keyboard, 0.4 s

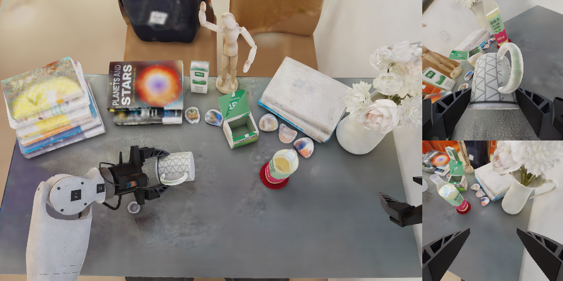R 415 641 113, -22 81 54, 92 0 38, 89. L -112 780 198, 76 55 35, 10 43 -90, 77. Camera 866, 0 94 34, 100 -1 0

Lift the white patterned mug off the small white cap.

L> a12 r20 w13 i16 e18 j32 x16
